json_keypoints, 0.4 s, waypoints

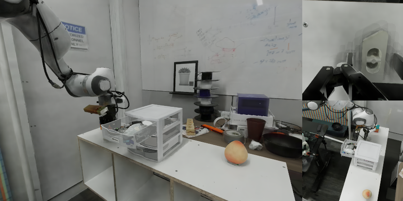R 647 235 20, 0 -2 -100, -8 100 -2, 65. Camera 220 -402 335, 75 63 -18, 64 -77 -3
{"arm": {"points": [646.8, 237.3, 139.8, 649.8, 192.5, 20.8, 643.3, 276.8, 18.9]}}

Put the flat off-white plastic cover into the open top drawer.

{"arm": {"points": [649.4, 236.1, 134.8, 652.9, 194.1, 14.8, 644.7, 277.8, 14.8]}}
